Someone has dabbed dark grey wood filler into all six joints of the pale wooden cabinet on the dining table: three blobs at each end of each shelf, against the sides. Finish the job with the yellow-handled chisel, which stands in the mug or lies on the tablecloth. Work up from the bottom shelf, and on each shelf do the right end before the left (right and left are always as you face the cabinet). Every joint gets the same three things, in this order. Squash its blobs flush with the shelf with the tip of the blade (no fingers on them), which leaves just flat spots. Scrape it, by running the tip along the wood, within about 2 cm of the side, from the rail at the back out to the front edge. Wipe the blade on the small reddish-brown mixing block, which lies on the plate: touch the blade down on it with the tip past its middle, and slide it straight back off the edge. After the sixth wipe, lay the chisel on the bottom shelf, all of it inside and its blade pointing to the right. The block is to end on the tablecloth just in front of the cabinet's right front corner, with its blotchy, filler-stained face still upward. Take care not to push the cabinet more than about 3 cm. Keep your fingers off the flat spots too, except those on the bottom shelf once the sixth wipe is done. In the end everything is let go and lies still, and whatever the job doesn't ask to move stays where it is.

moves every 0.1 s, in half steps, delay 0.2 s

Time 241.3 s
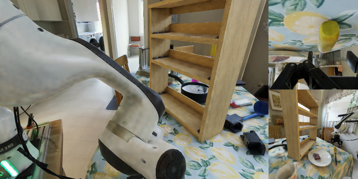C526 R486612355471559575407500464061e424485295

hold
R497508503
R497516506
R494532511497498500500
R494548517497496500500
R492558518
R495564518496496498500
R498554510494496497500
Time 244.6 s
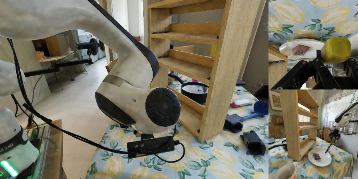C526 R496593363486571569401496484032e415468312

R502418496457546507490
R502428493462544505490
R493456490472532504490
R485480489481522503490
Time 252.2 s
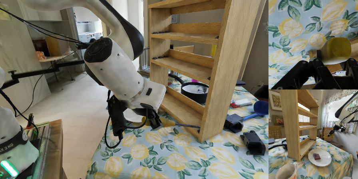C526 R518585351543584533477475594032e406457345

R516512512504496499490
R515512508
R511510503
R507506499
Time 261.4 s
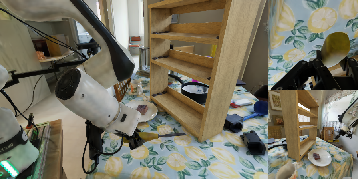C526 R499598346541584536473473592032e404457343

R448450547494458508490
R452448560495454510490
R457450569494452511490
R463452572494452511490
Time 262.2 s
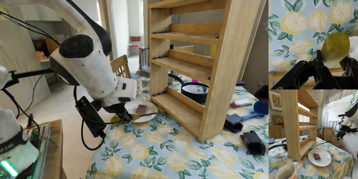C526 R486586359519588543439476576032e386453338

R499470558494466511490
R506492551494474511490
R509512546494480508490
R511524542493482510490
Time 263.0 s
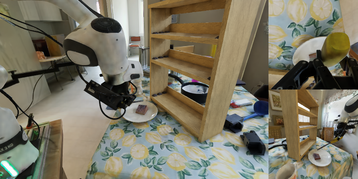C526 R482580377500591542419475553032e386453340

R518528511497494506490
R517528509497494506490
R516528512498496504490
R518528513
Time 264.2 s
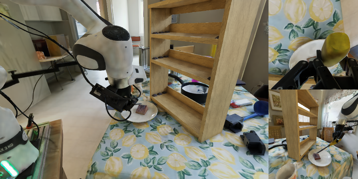C526 R483585380495591540418474550032e393454343

R508506500
R506502497
R502498496
R499496496
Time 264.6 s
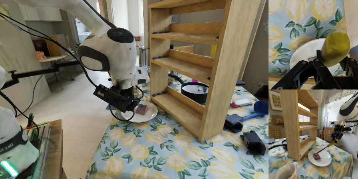C526 R485587381495592540417473550032e396454344

R497496497
R496496498
R496496501
R496496501
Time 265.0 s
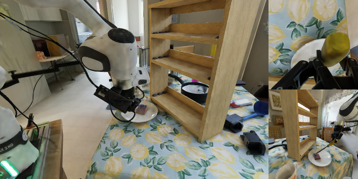C526 R486587381495592540418474550032e397454344

R496496501
R494496500
R494496500
R500490503
R503484506
R501496504
R500510503
R494528497
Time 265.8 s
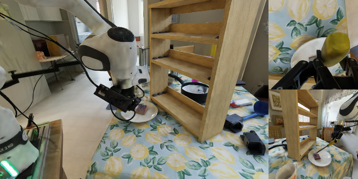C526 R486587381495592540417474550032e396454344

R489544494
R492542491
R495536491
R499524493
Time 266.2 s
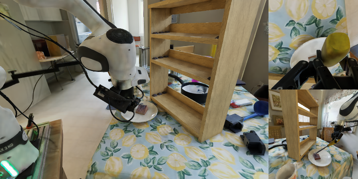C526 R485588381496591541417474550032e396454344

R500516494
R498514489
R495514483
R489520470
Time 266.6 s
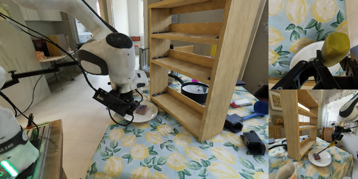C526 R484590381495591541418473550032e397455345

R483524461
R478526452
R475528447
R473524444
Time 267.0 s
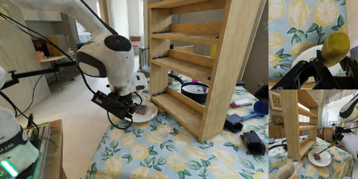C526 R483592378495591540417473550032e397455344

R471518442
R471506445
R471494445
R471466448
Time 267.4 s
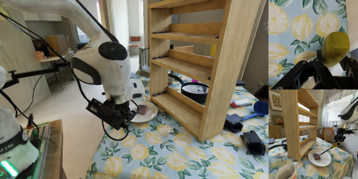C526 R480595370495591540418473550032e397455343

R470442449
R458414463499502501490
R446396476500510503490
R444416516498520504490
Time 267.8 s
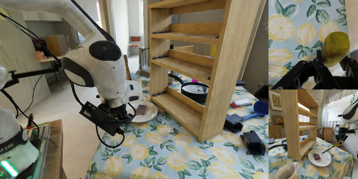C526 R478592363496592540417475550032e392454340

R447444552498526504490
R449474577497530506490
R461494563494522505490
R473504568496524504490
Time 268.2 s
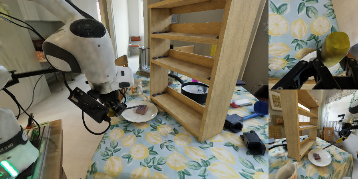C526 R473580366500591542422473557032e377452336

R481508571494528503490
R487510583496532501490
R487508566496526501490
R489508570497526503490
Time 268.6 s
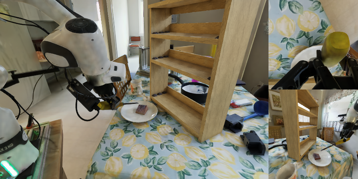C526 R469580377503591541430473566032e372453337

R491506573497528503490
R494506585497532503490
R494508568496526501490
R500514571494524503490
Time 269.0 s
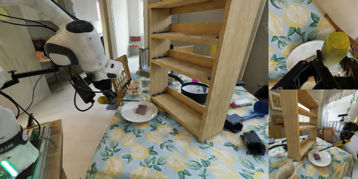C526 R468580387506591540437473573032e372453338

R505518574496526504490
R512520584496526504490
R523524596496526504490
R534524602497524503490
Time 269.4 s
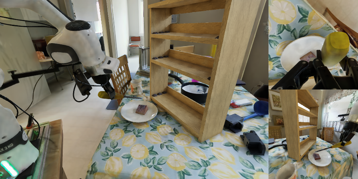C526 R467580398511592538446473580032e372453340

R539526592498520504490
R549530588498516504490
R560532583498512504490
R556530570498508504490
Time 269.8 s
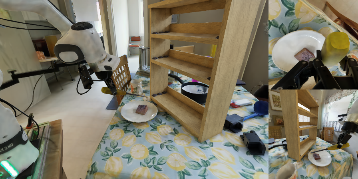C526 R469581412516592536456474586032e378452346

R558530563498506504490
R554530553
R550528549
R545526543
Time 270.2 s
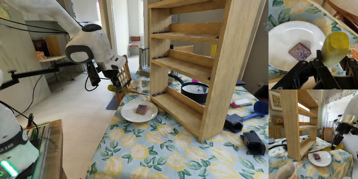C526 R475583420516592536460473587032e388453351

R537522534
R533520530
R529518525
R527516524
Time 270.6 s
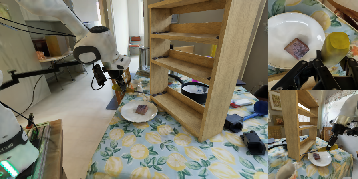C526 R480585425516592535460473588032e394455354

R526516522
R526518522
R526518522
R523518519
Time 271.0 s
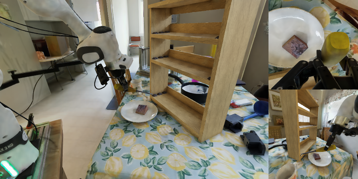C526 R482585427516592536460473588032e397456356

R519516515
R515516511
R512514508
R512512508
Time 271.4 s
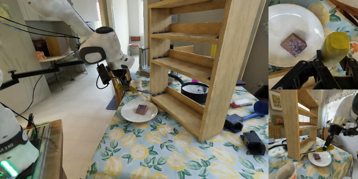C526 R484586429516592536460473588032e399456357

R511512506
R511512506
R507510505
R504506504
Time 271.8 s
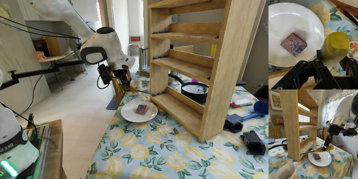C526 R485586429516592535461473588032e400457357

R498502504
hold
R496498501
R496498498
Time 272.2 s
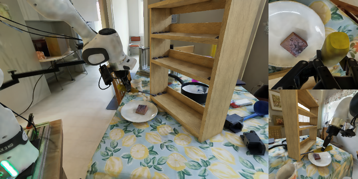C526 R486588430515593535461473588032e402457358

hold
R499498496
R499498496
R497498497
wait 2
R507490507
R516480518
R515490513
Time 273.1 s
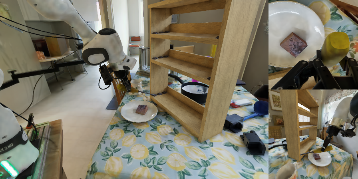C526 R486588430515593535461473588032e402457358

R511502509
R499524501
R494542497
R496538498
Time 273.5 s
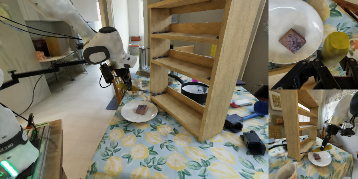C526 R487586431516592534461474588032e402458358

R497528500
R497516500
R497508500
R497506500
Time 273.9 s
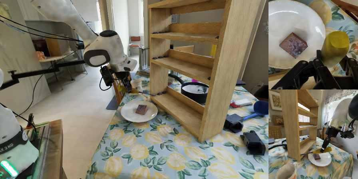C526 R487590431515593534461474588032e404458359

R494506500
R504486504
R512466510
R540468523
R564476531
R567490531
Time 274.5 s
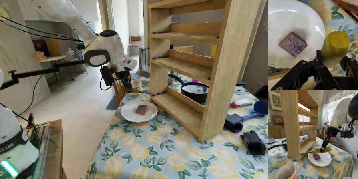C526 R488589432516593534461474588032e404459359

R550514522
R528534515
R507548507498498507490
R494552503
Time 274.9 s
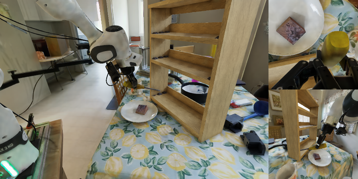C526 R495585435518592535461474588032e407460360

R497536503
R500522503
R500512506
R500508506
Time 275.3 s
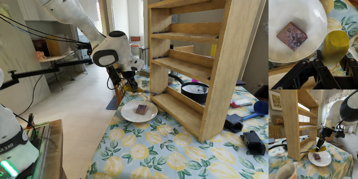C526 R495591434515593534461474589032e410461361

R500506506
R498506504
R507486510
R516466515
R543470526
R565478535
R569492534
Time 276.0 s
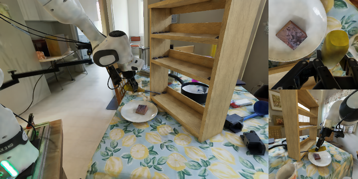C526 R496590435516593534461474588032e411462362

R550516528
R528536518
R505554512
R494560505
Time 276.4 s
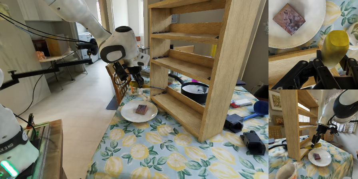C526 R504587438517592535461474588032e413463363

R497544506
R498528507
R498514507
R500508506
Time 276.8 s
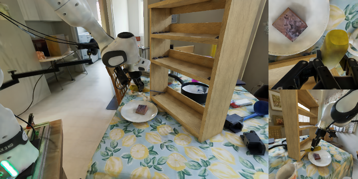C526 R503593438515593534461474588032e417466364

R498506504
R497506506
R521506516
R541506527
R538506527
R529510520
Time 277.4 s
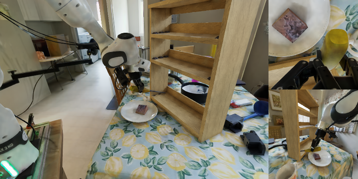C526 R504594439515593534461474588032e417466365

R512516510
R501514504
R492508500
R482502495
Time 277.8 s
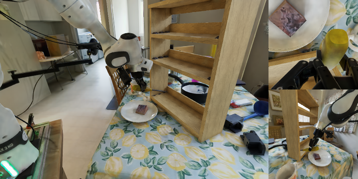C526 R507594441516592535462473588032e419468366

R461500484
R442498475
R422496466
R408494459
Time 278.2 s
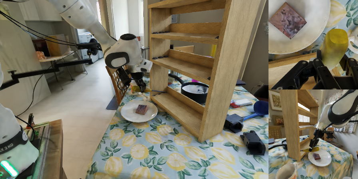C526 R505595440515593534462473588032e419467366

R400494456
R399494452
R400494450
R403494448
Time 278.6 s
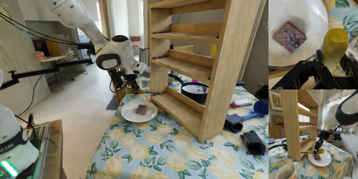C526 R495596436514593534462473588032e414464364

R403494448
R403494448
R402492446
R400490445
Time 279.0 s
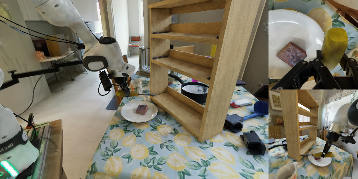C526 R482597431514593535462473588032e406460361

R412466434499494496490
R424444426499488496490
R456436413500480497490
R477436404500472500490
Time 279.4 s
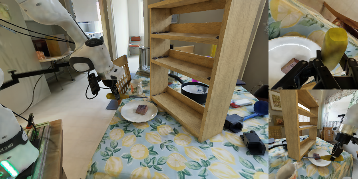C526 R469596425513593534461474588032e397456358

R497446402500470503490
R511456400500468503490
R518464405498466504490
R519468412498464504490
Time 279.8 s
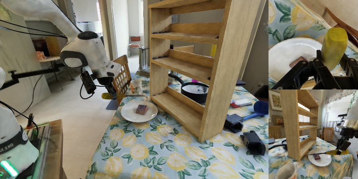C526 R467589412510593534451475583032e385453351

R523470416500464506490
R530466421500462506490
R533466429501464504490
R540466431501464504490
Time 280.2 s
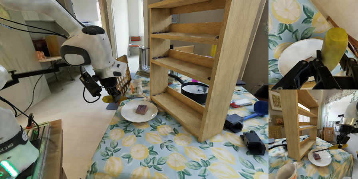C526 R471586398503594533439476575032e382453346

R541470435503462506490
R539474442501466507490
R543492455501468507490
R541508468501472507490
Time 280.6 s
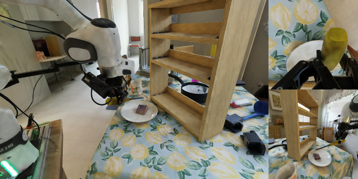C526 R476582386497595531427477565032e383453344

R538520479501476507490
R533524486501478507490
R526520490501482507490
R519516497503486506490
